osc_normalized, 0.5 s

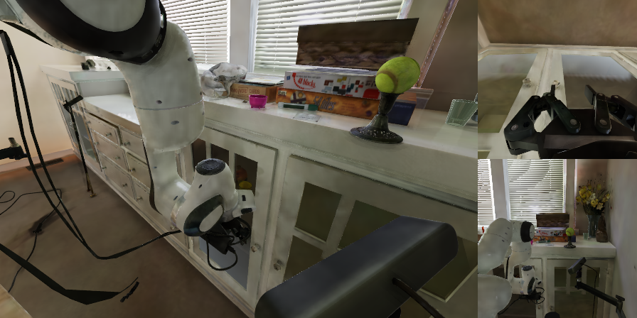R 551 -165 -413, 30 -7 -95, 21 98 -1, 61. Camera 116 -371 136, 81 38 -46, 44 -90 3

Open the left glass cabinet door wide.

[0.088, -0.102, -0.156, -0.005, -0.024, -0.027, -0.41]
